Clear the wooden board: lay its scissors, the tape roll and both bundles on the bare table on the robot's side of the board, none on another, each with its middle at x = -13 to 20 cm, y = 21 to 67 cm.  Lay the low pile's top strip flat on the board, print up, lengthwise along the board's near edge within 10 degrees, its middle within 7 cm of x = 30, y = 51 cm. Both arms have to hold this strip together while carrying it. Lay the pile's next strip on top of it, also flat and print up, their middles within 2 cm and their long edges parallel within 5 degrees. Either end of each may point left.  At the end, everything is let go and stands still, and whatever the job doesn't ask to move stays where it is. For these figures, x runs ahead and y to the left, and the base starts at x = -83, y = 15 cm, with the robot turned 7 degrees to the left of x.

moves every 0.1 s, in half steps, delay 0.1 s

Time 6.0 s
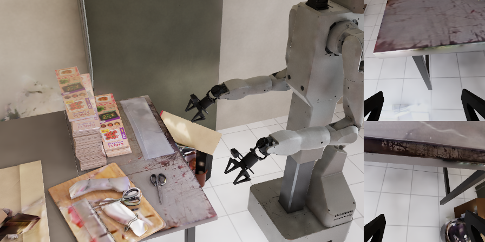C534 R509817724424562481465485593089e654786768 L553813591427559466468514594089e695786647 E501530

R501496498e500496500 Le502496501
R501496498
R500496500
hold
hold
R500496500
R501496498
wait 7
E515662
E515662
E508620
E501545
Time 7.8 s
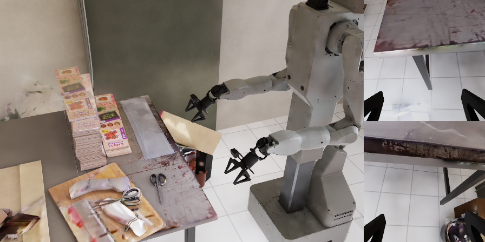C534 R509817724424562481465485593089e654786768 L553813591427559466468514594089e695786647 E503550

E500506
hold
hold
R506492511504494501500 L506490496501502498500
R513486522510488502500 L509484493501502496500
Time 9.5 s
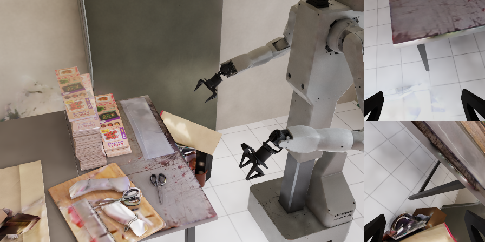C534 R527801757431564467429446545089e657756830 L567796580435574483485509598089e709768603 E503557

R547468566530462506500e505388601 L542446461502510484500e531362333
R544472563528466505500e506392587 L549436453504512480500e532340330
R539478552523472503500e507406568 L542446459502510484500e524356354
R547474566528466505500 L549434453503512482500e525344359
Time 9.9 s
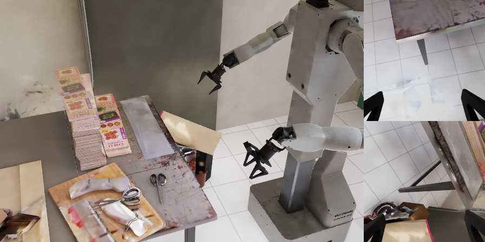C534 R533795768435567463424438520089e658739845 L571791577439578488490508599089e712755586 E503557

R555466583535458505500 L556424447506514479500e525322359
R566460598540450508500e562400549 L561414440507516477500e526304362
R577452613546440508500e586410537 L566406438508518475500e523286367
R585448625552436510500e618446513 L569402437508518475500e522276377
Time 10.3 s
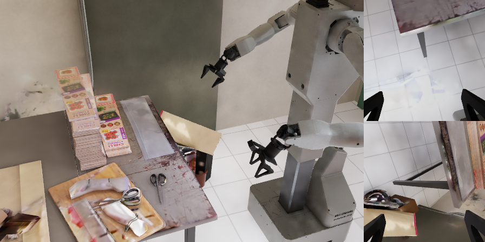C534 R538789778439569461426433497089e664727852 L576785573445583493496505600089e715739572 E503557

R594448637555432509500e636480488 L571398436509518473500e520268387
R585460625549444507500e626500477 L564406442507516477500e517284405
R571476602537462504500e602512472 L556412447506514479500e513300421
R544492557519484501500e560508479 L544428455504510484500e509340441
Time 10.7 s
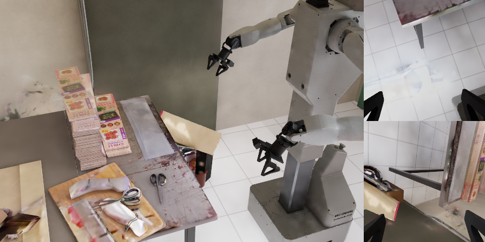C534 R549781797448576461438435456089e677725852 L583778568452588500503502600089e717720562 E503557

R520500515 L531442465502506490500e506380459
R503498497 L518456473500504494500e505420476
R498494499 L506474485
R497494501 L498490499
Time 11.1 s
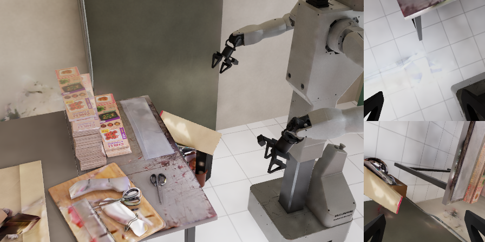C534 R552782798449577462438436454089e684726850 L586769564456590502506501600089e717705556 E503557

R499494502 L500500504
R499494502
R497494501
hold
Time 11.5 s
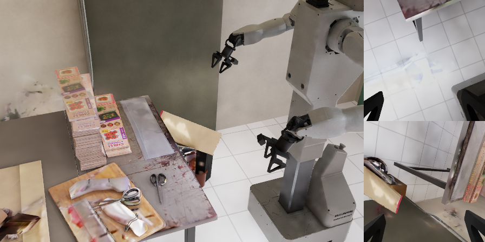C534 R552782799449577462438436454089e683726850 L586770564456590502506500600089e717704556 E503557

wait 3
B505499500
B510499500
B515498500
B519498500
B520497500
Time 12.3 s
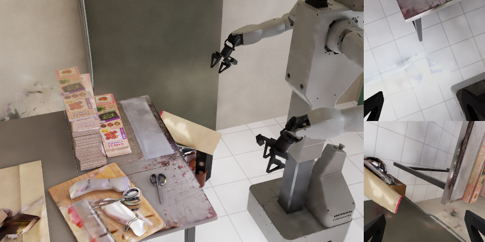C534 R550782798449577462438436454089e681726849 L584770564456590503506500600089e715704555 E503557

B520497500
B520497500
B520497500
B520497500
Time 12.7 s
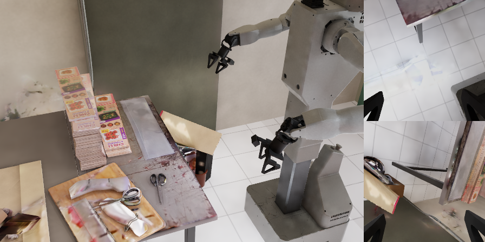C534 R545782797449577462438436454089e676726848 L579770563456590503506500600089e710704554 E503557

B520497500
B520497500
B520497500
B520497500
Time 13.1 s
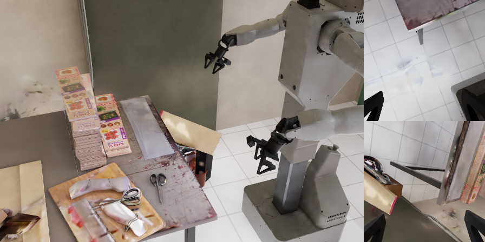C534 R540782796449577462438436454089e671726847 L574770562456590503506500600089e705704553 E503557

B520497500
B520497500
B520497500
B520497500
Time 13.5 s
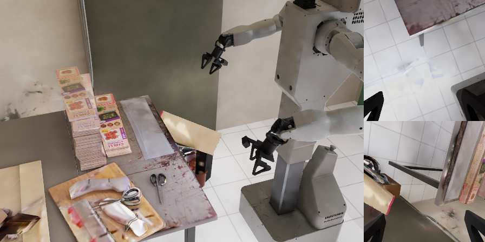C534 R535782794449577462438436454089e666726846 L569770560456590503506500600089e700704552 E503557

B520497500
B520497500
B520497500
B520497500
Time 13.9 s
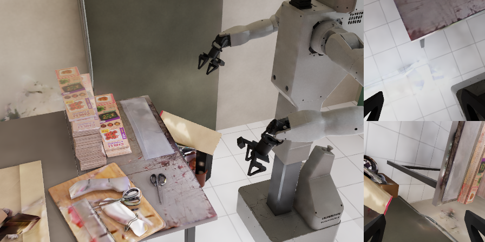C534 R530782793449577462438436454089e662726845 L564770559456590503506500600089e695704551 E503557

B520497500
B520497500
B520497500
B520497500
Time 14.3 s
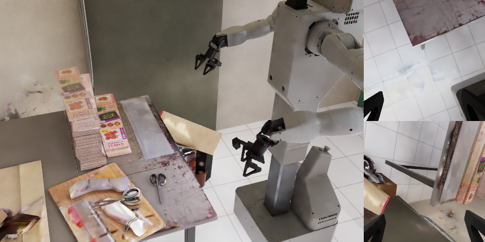C534 R525782792449577462438436454089e657726844 L559770558456590503506500600089e690704550 E503557

B520497500
B520497500
B520497500
B520497500
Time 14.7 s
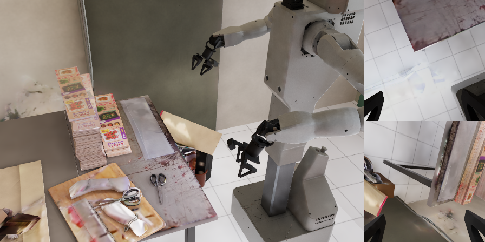C534 R521782791449577462438436454089e652726843 L555770557456590503506500600089e686704549 E503557

B520497500
B520497500
B520497500
B520497500
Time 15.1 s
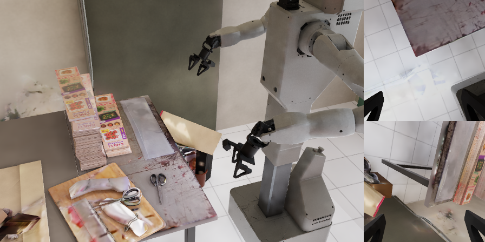C534 R516782790449577462438436454089e647726842 L550770556456590503506500600089e681704548 E503557

B520497500
B520497500
B520497500
B520497500
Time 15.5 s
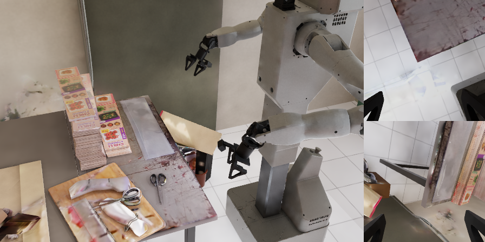C534 R511782789449577462438436454089e642726840 L545770555456590503506500600089e676704546 E503557

B520497500
B520497500
B520497500
B520497500
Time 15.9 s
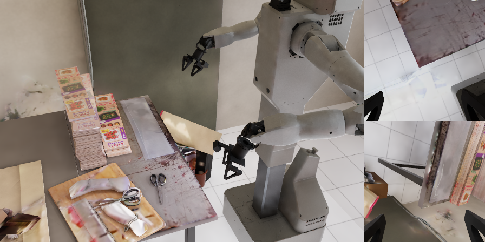C534 R506782788449577462438436454089e637726839 L540770554456590503506500600089e671704545 E503557

B520497500
B520497500
B520497500
B520497500
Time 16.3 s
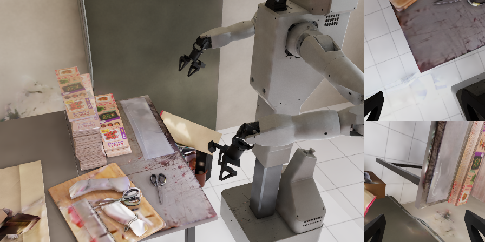C534 R501782787449577462438436454089e633726838 L535770553456590503506500600089e666704544 E503557

B520497500
B520498500
B520498500
B520497500
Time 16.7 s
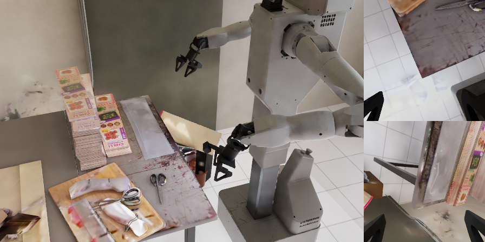C534 R496782786449577462438436454089e628726837 L530770552456590503506500600089e661704543 E503557

B520497500
B520497500
B520497500
B520497500
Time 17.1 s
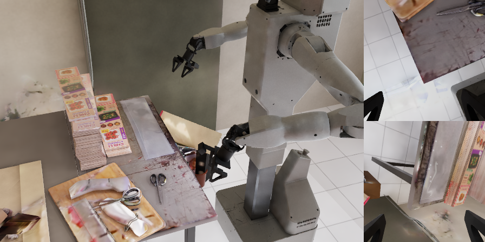C534 R492782785449577462438436454089e623726836 L526770551456590503506500600089e657704542 E503557

B520497500
B520497500
B520497500
B520497500
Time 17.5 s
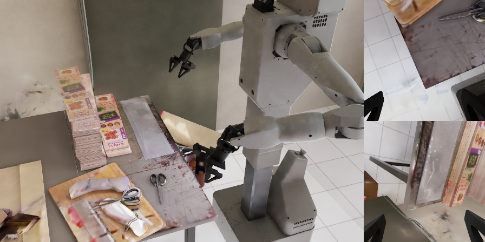C534 R487782783449577462438436454089e618726835 L521770549456590503506500600089e652704541 E503557

B520497500
B520497500
B520497500
B520497500
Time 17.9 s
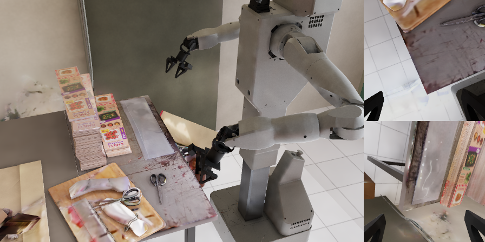C534 R482782782449577462438436454089e613726834 L516770548456590503506500600089e647704540 E503557

B520497500
B520497500
B520497500
B520497500
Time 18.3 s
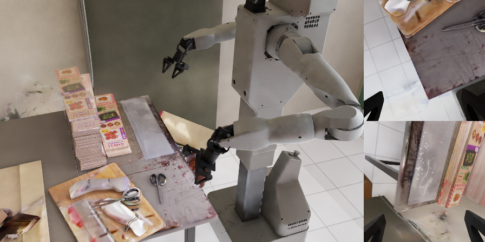C534 R477782781449577462438436454089e608726833 L511770547456590503506500600089e642704539 E503557

B521497500
B521497500
B520497500
B520497500
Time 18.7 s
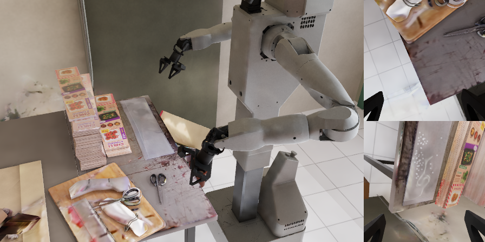C534 R472782780449577462438436454089e604726832 L506770546456590503506500600089e637704538 E503557

B520497500
B520497500
B520497500
B520497500
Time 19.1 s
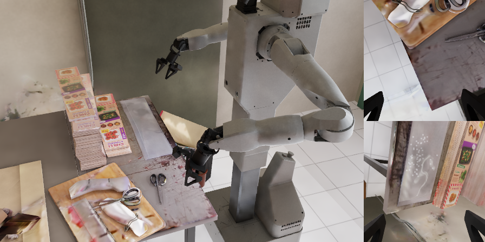C534 R467782779449577462438436454089e599726830 L501770545456590503506500600089e632704536 E503557

B520497500
B520497500
B520497500
B520497500
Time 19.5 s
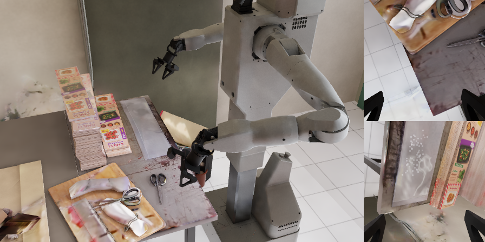C534 R462782778449577462438436454089e594726829 L496770544456590503506500600089e627704535 E503557

B520497500
B520497500
B520497500
B520497500
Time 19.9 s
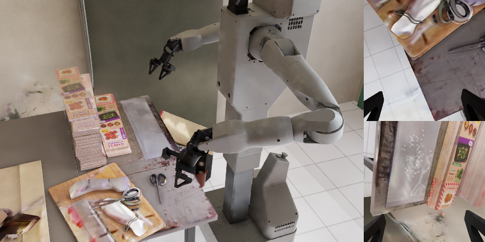C534 R458782777449577462438436454089e589726828 L492770543456590503506500600089e623704534 E503557

B520497500
B520497500
B520497500
B520497500
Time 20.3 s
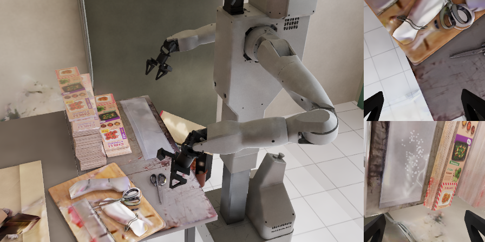C534 R453782776449577462438436454089e584726827 L487770542456590503506500600089e618704533 E503557

B515498500
B510498500
B506499500
hold
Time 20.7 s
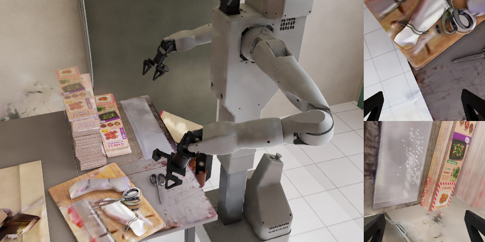C534 R450782775449577462438436454089e581726827 L484770541456590503506500600089e615705533 E503557

hold
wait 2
L490508509500496500500
L480518518498492499500
L457544548501484498488
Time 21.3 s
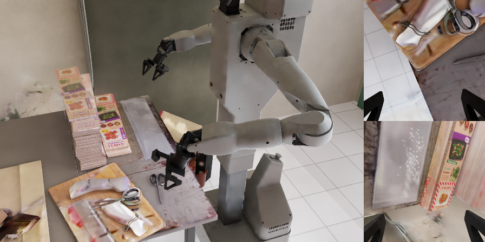C534 R449782775449577462438436454089e581726826 L482773542456590500504502600089e612708533 E503557

L435554565503478497488
L408560573500470500483e403610532
L391574590501464498490e382638552
L380588611503462497484e367650569
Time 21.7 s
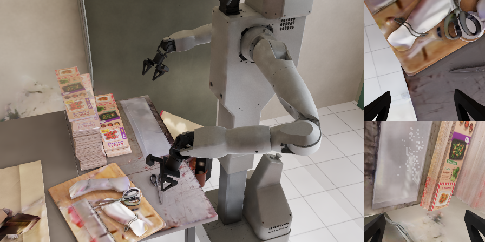C534 R449782775449577462438436454089e581726826 L474782549458591494490502599067e604721537 E503557

L379604626504458495490e356648585
L376610627504456495486e349638593
L372610632502456494491e341628600
L386592618502462494492e356598587
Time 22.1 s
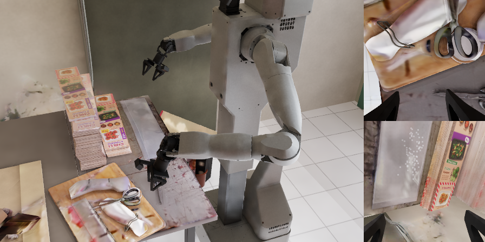C534 R449782775449577462438436454089e581726826 L462796560461591488474501596047e589737545 E503557

L404578606502468494500e372570572
L427550581501478496500e404544552
L451518552503488499500e441522530
L475492518
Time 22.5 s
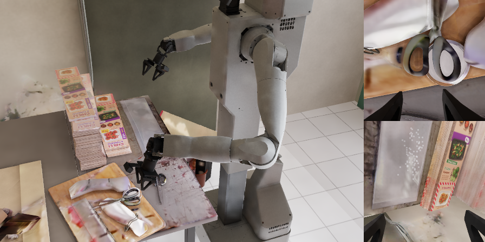C534 R449782775449577462438436454089e581726826 L451808576466593486461500592045e576746553 E503557

L494486487
L499492480
L500494489
L499494497
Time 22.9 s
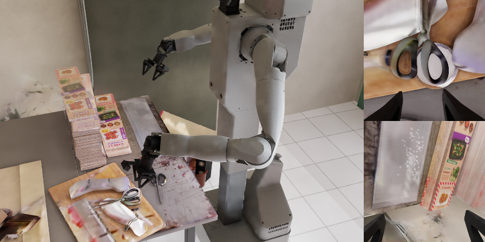C534 R449782775449577462438436454089e581726826 L450807574465593486461499592045e573747554 E503557

L499496497
L500496500
L500496500
hold
L497506497
L491516494
L483536489501500498500e473482493
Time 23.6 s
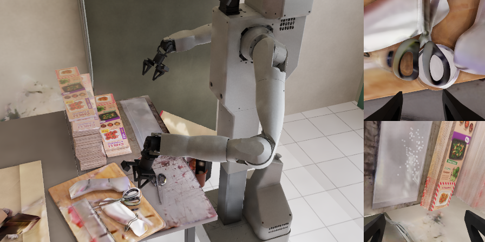C534 R449782775449577462438436454089e581726826 L449808572465592485460500592045e572746554 E503557

L475552488e463482496
L472544484501500498500
L471530482
L477528493
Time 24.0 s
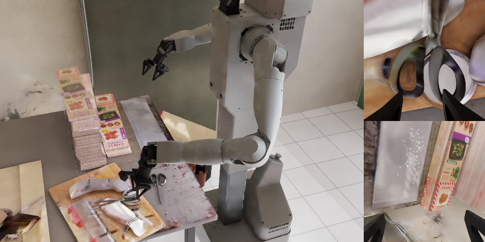C534 R449782775449577462438436454089e581726826 L446818569467593485460501591045e568745554 E503557

L483530504e475490503
L491526505e477484497
L490508498
L487492495
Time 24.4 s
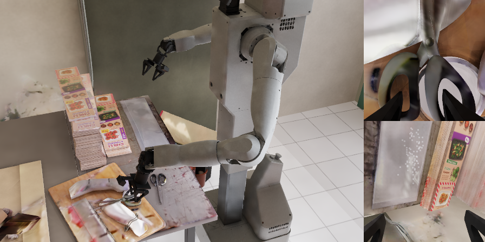C534 R449782775449577462438436454089e581726826 L444824570467593485461501592045e564745554 E503557

L494494500
L499498504
L500500504e491480490
Le490478487
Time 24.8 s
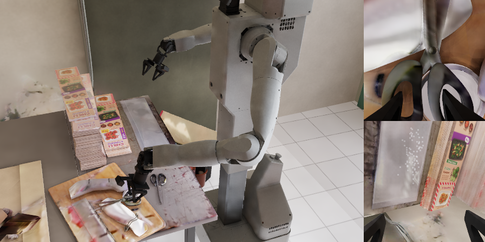C534 R449782775449577462438436454089e581726826 L443824570466593485460500592045e563744554 E503557

L494492500
L496490494500498500460
L505502498501500498460
L507506503501500498469
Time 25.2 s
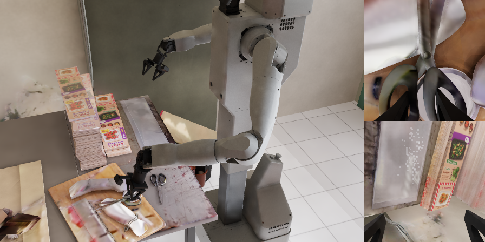C534 R449782775449577462438436454089e581726826 L442822569466593486460499592031e562742553 E503557

L506504500501500498469
L504502501498500499470
hold
L504486501
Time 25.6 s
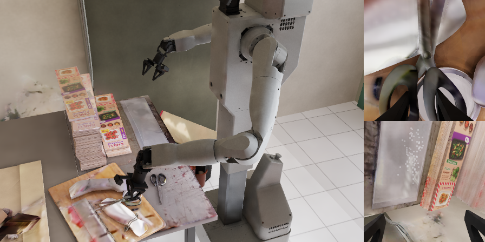C534 R449782775449577462438436454089e581726826 L442822569465593485460500592031e562742553 E503557

L504472501
L501446498
L496426500e500460472
L489426500e497456471
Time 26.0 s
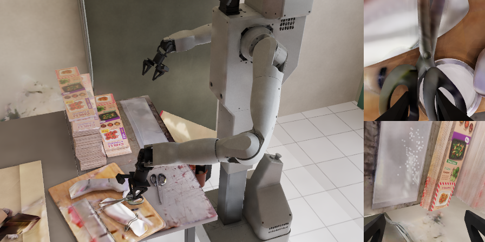C534 R449782775449577462438436454089e581726826 L446819571469594486460501592031e563740551 E503557

L480424492
L482450491
L490476498
L495490502
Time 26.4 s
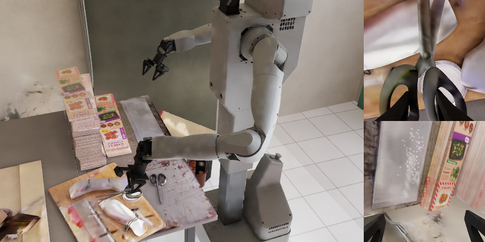C534 R449782775449577462438436454089e581726826 L443810569467593485460501592031e563735548 E503557

L497490503
L497490503
L497492501
L496492499
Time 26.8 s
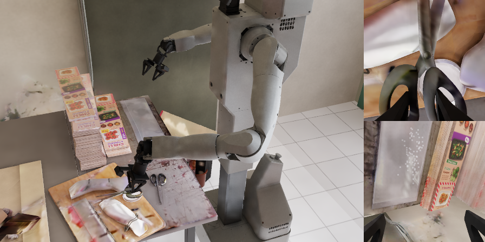C534 R449782775449577462438436454089e581726826 L444810570467593485460501592031e563735548 E503557

L496494499
L496494499
L498494499
L498496499
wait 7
L500496500
hold
L502496516500510500490
L504496532502520501490
L511492565501538498490
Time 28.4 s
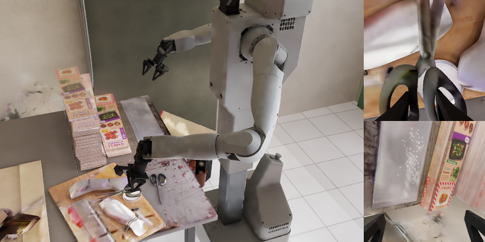C534 R449782775449577462438436454089e581726826 L443809573465593488465499594031e562734547 E503557

L516492584499550497490e493470484
L517492597500558500490e487464484
L510480594499558502490
L507476585499556504490
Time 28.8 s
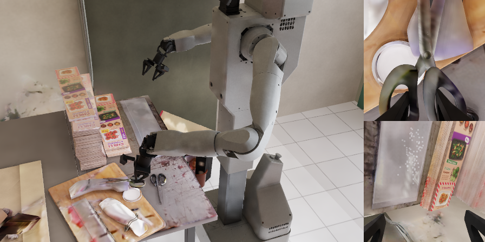C534 R449782775449577462438436454089e581726826 L447811592465594502504499600030e561731546 E503557

L511480591499558502490
L515486597500558500490e455456493
L516490599498558499490e445452497
L505490595499554502490e442460505
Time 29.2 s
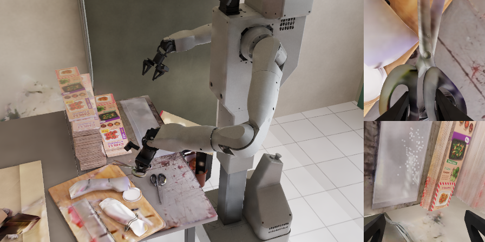C534 R449782775449577462438436454089e581726826 L453812608470594515540499591030e555726545 E503557

L496494587499550504490
L490522552501528503490
L494554521501510503490
L503570499
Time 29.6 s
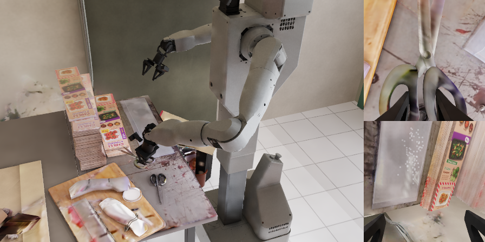C534 R449782775449577462438436454089e581726826 L449813621469592523560501580030e548724547 E503557

L516570498e509540521
L515556506e512540520
L512548509
L509530510
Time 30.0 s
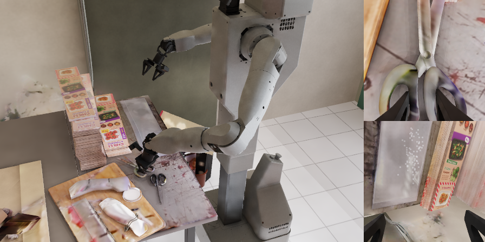C534 R449782775449577462438436454089e581726826 L452826619471593521560500580030e548729550 E503557

L503516508
L500506504
L501502503
L505500504501500498514
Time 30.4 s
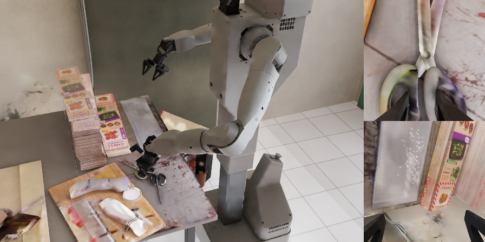C534 R449782775449577462438436454089e581726826 L451827619471593521560500580030e548731551 E503557

L505502504501500498510
L505502504501500498509
L505502504
L506500502
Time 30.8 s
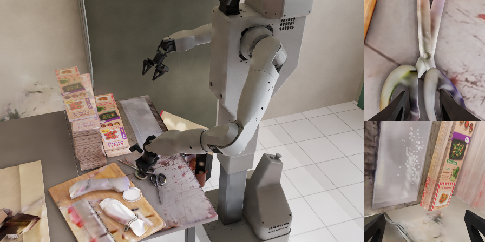C534 R449782775449577462438436454089e581726826 L451827620471593522560500580039e548730551 E503557

L504500501
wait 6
L503484497
L509470493
L514440482
L517418468498496499500
L480416449497480501509
